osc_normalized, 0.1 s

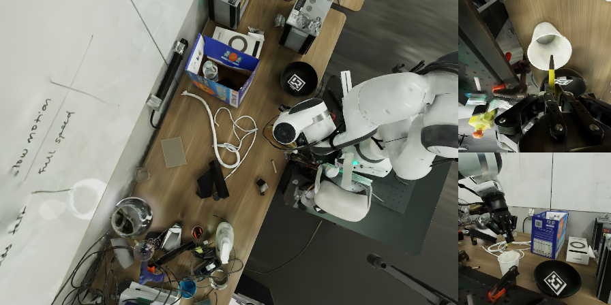R 298 -22 191, -12 -45 -88, 97 -25 0, 12. Camera 441 323 1407, 3 -7 -100, -91 -41 0

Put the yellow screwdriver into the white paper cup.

[-0.003, 0.002, -0.021, 0.000, 0.007, -0.007, 1.00]
